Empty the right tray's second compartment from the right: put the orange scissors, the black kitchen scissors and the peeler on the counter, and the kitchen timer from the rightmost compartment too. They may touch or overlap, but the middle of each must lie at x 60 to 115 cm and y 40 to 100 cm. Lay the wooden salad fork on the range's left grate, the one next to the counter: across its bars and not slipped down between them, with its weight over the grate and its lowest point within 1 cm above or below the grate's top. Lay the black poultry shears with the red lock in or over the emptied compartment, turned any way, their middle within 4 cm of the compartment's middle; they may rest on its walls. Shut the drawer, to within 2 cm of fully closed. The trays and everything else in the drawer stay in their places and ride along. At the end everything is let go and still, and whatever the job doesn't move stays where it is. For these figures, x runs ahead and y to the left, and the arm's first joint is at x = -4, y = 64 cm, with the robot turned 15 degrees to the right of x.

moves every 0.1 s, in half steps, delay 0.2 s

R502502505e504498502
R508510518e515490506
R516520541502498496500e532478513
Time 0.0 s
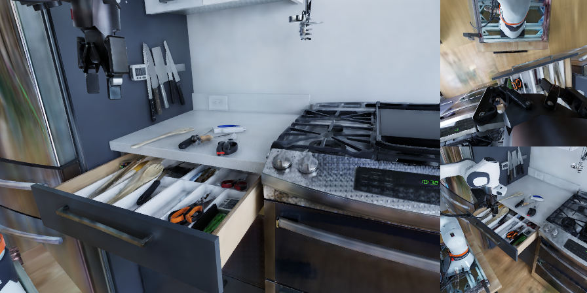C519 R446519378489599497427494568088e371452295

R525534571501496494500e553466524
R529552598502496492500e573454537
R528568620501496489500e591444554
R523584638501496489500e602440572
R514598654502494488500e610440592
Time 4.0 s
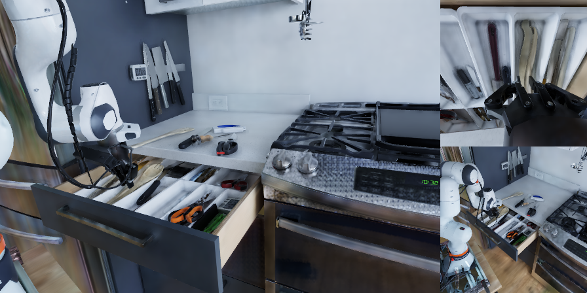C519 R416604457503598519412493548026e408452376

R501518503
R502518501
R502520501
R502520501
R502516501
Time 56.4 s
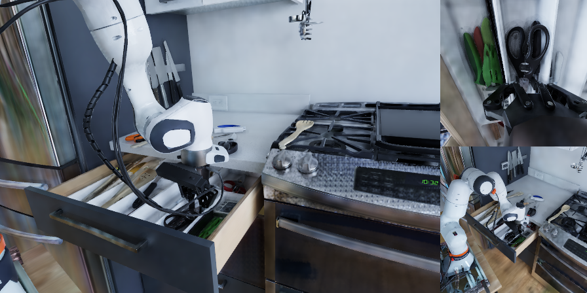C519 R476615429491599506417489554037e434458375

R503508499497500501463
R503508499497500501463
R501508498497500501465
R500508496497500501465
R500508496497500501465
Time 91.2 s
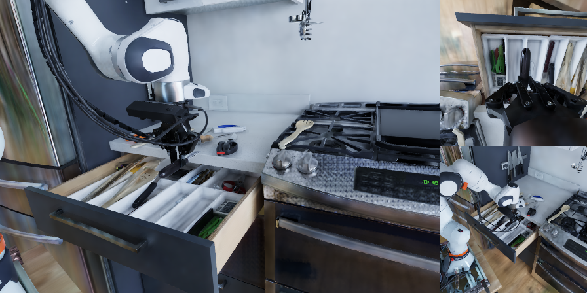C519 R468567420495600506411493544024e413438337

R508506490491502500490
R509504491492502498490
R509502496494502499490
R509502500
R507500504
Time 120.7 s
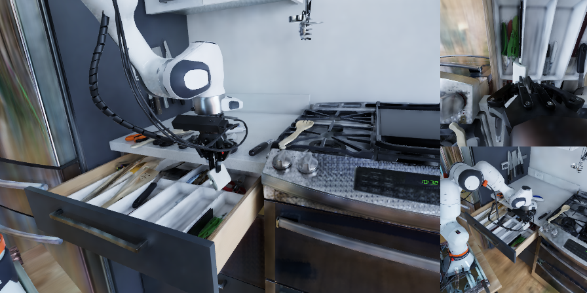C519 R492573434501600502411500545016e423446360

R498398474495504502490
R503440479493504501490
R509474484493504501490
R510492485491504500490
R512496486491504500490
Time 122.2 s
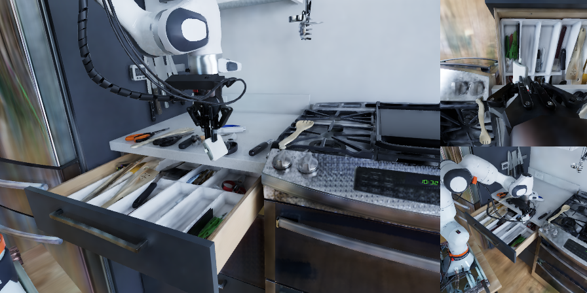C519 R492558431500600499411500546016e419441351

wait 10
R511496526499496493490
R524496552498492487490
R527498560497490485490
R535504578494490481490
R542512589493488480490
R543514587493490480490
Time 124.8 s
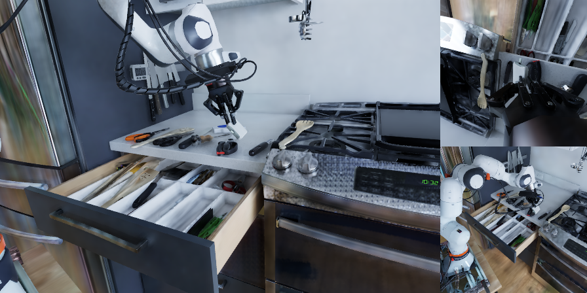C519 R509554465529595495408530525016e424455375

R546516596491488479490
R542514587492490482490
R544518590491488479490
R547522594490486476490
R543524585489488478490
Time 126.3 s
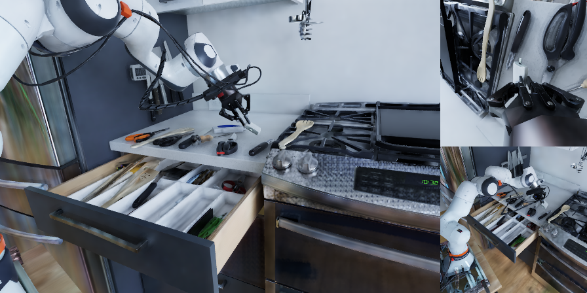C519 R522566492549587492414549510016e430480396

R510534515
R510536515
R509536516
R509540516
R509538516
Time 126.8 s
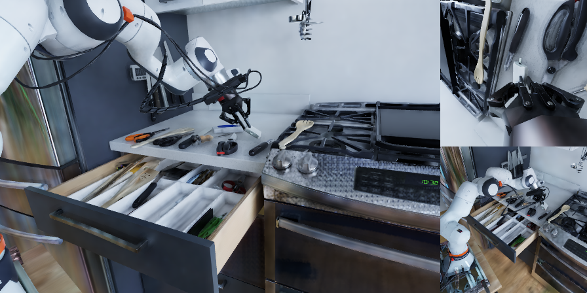C519 R522568492549587492414549510016e430482397

R510532515
R510526515
R510522515
R508520514
R508522514
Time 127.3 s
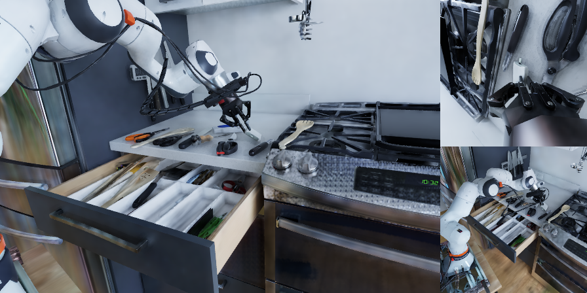C519 R522570492549587492414549510016e431483398

R507520513
R504516509
R500514504
R497514501
R496514498
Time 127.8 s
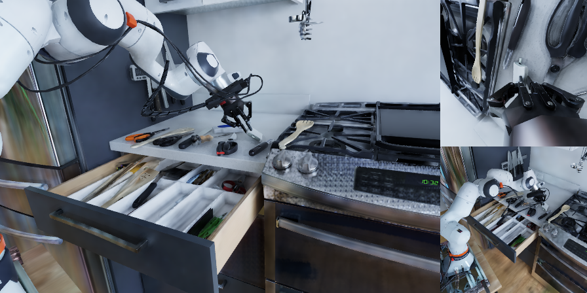C519 R524571494550586494414550511016e431484398

R495514497
R495514497
R495514497498500504532
R495514497498500504532
R495514497498500504531
R496504500499500502523
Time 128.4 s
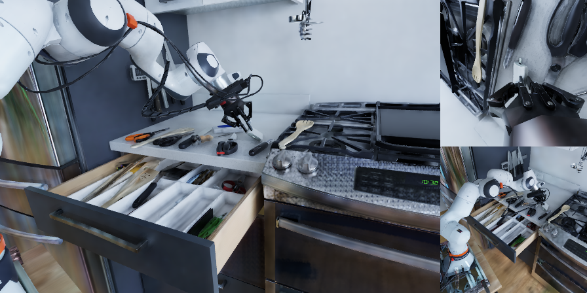C519 R524572494550586494414551510025e431485398

R496490503502500501514
R498482504502500501506
R497484501
R496488498
R494494494
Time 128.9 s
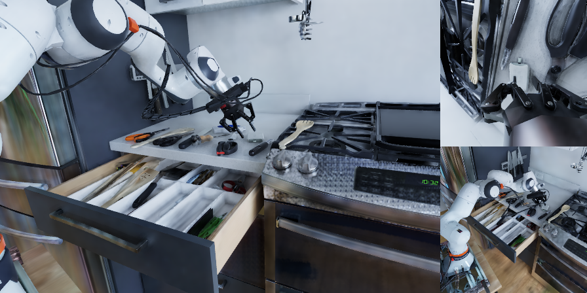C519 R524574494550586494414551510048e432486399

R495496493
R493498492
R493500492
R493500492
R487502491
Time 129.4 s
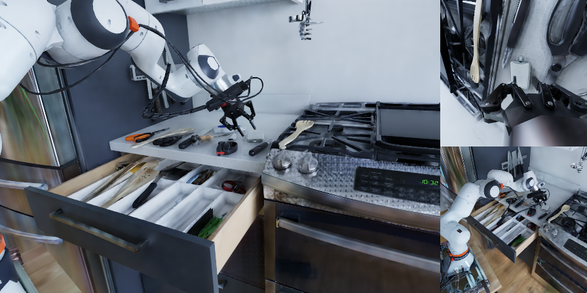C519 R524573495550586495414551510048e432486399

R481502492
R477480492499502506500
R476460494500502512500
R469428478503500524500
R463406464503498536500
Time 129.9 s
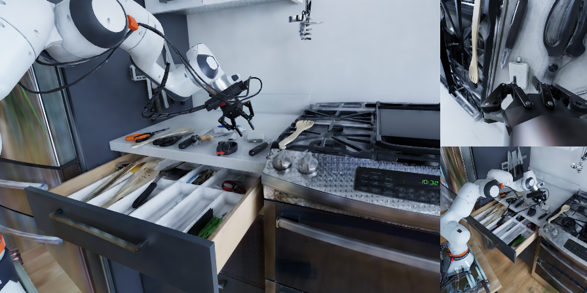C519 R522572495548588494413548511048e432483397

R456422439503498540500
R450446420502498538500
R441478411501496535500
R435500406502496533500
R434508405502496533500
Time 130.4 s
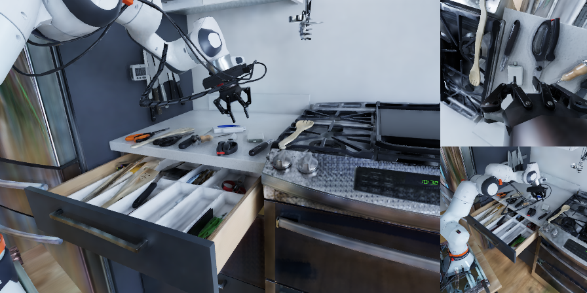C519 R514558485526597497404526513048e433471388

R441506411503498529500
R454502425504498523500
R462500436504498518500
R470500447503498515500
R478502456502498513500
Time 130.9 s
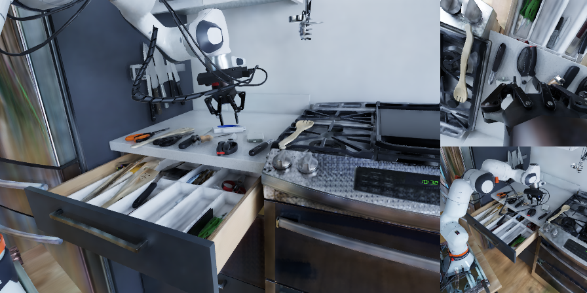C519 R504558473510599498401510513048e432461380

R486502463502500508500
R492502468502500508500
R495502472503500506500
R496502475503500506500
R498502474502500505500
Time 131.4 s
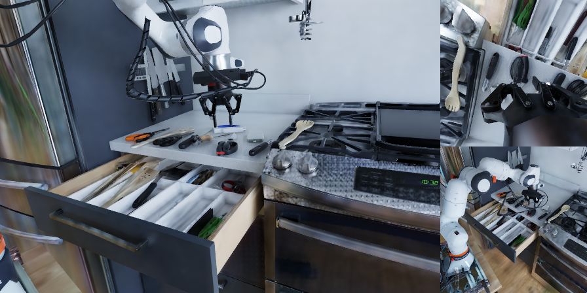C519 R499558468503600499401503512048e431457375

R499500477502500505500
R503500481
R505500487
R508500490
R509500491
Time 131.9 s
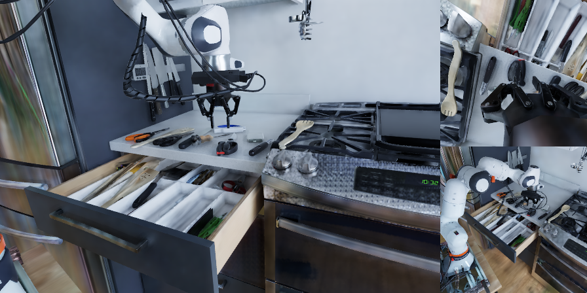C519 R498559465500600499401500512048e430455373

R511500492
R513502493
R510502494
R509500496
R505500498
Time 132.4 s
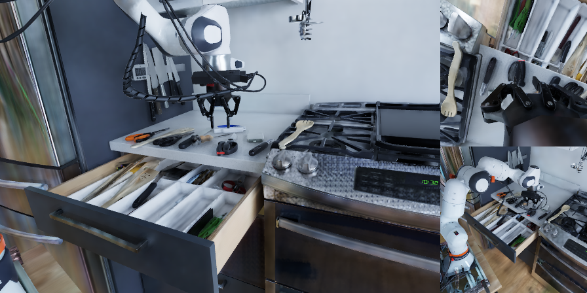C519 R498559464499600499401499512048e430455373

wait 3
R502528513
R504554523501502498500
R505560523
R507572529
R508572532
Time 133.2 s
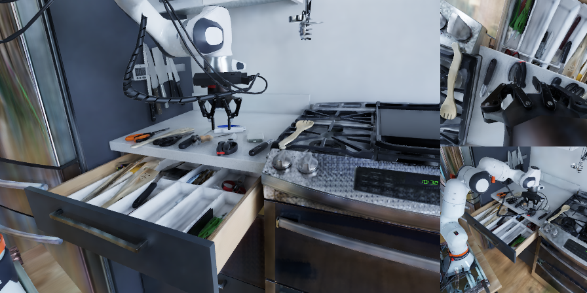C519 R498563464499600499401499512048e431456374

R508566532502504496500
R506556531
R506548526
R505540523
R505534521
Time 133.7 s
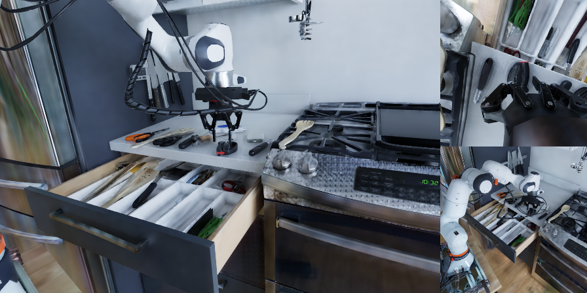C519 R499572465499600499401499512048e433459377

R504532518
R502532517
R501532514
R501530514
R501524514
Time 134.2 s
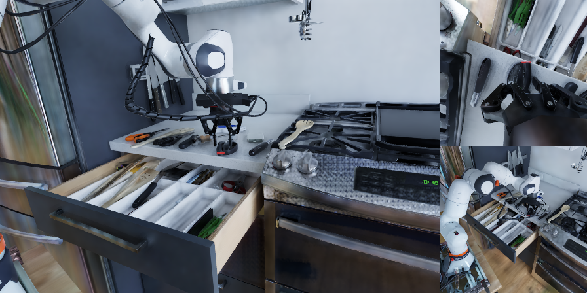C519 R499576466499600499401499513048e433461379

R502520517
R502516517
R502514517
R502514517
R502514517
R501514514
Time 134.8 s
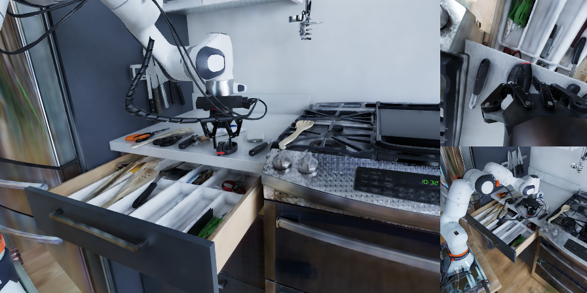C519 R499577466499600499401499513048e434461379

R501510510
R503506506
R504500505
R505496503
R505494503
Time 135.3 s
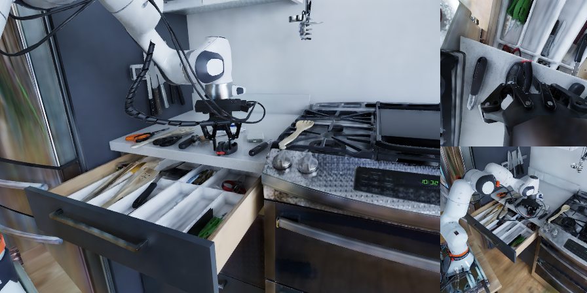C519 R498579467500600500401500514048e434462380

R504496502
hold
hold
hold
hold
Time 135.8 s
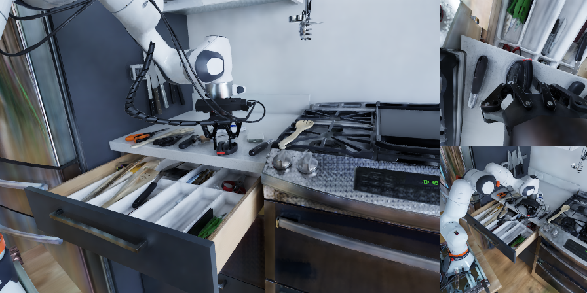C519 R499579468500600500401500514048e434462380

hold
hold
hold
R500498496
R500498496
R500498496
R500498496
R500498496
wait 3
R501498498500500500460
R501498498500500500460
R501498498500500500460
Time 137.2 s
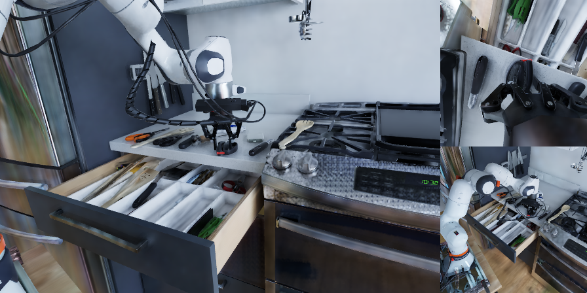C519 R499578468500600500401500514044e434462380

R501500498500500500460
R501500498500500500460
R501500498500500500460
hold
hold
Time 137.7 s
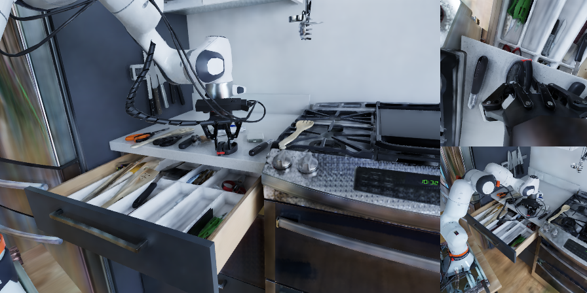C519 R499578467500600500401500514039e434462380

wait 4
R496480495
R492462489
R489444483
R486428479
R481420472
R476418464
R477440467
R479462472
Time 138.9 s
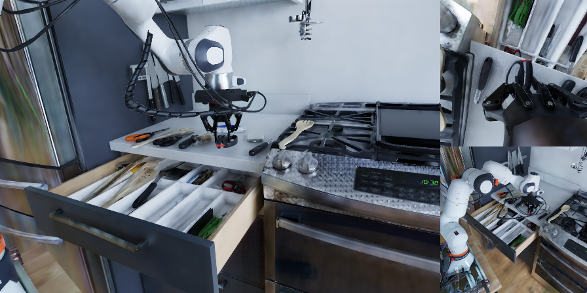C519 R499568465500600499401500514039e432458376

R481482481
R485494485
R488496489
R489494492
R491492495
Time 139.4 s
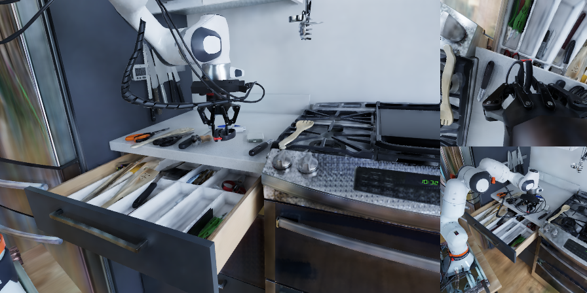C519 R497565462500600499401500514039e430455373

R494490499
R495494502
R498498504
R499502506
R501504507
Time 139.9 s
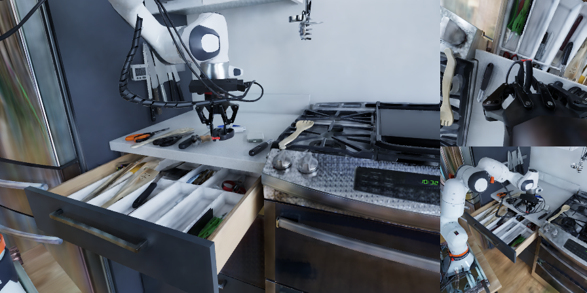C519 R496564461500600499401500514039e429454372

R503504506
R504504505
R505502503
R505502503
R504502502
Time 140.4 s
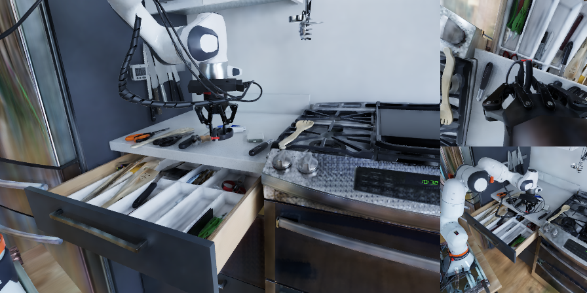C519 R496564462500600500401500514039e429454372

R504502502
R504502502
R504502502
R504502502
R504502502
R504502502
R503502504
R503502504
R503500504
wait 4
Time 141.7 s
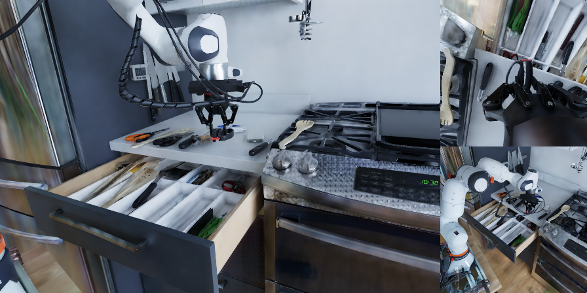C519 R496564462500600500401500514039e429454372

hold
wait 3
R483498473499504502490
R467496448499508502490
R460496435499510502490
R446490416500512500490
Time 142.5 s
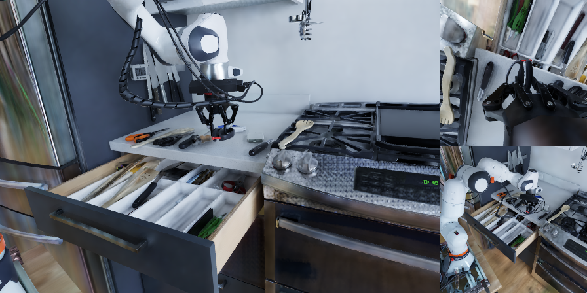C519 R496565461500600500401500515039e429453371

R438484405503512499490
R429482395503512499490
R438482414503510499490
R437484411503510499490
R435484410504512497490
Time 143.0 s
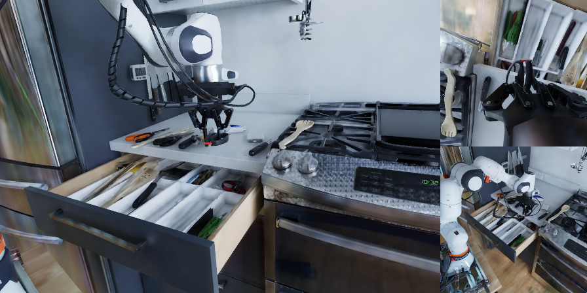C519 R489564448499600498403499523039e424447363

R433486402504514497490
R442488418504510497490
R439486415505510498490
R439486412505510498490
R433488402505512498490
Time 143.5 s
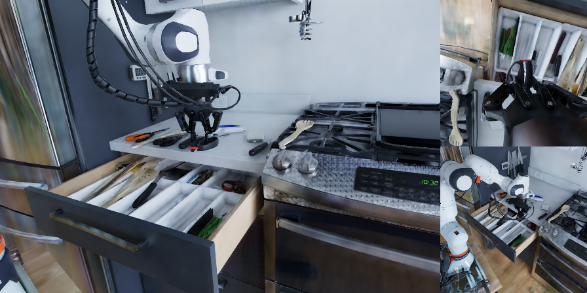C519 R481563436499600498404500529039e418442352

R444488419505510498490
R440488417505510498490
R438488414505512498490
R434488405504514497490
R445490422504510497490
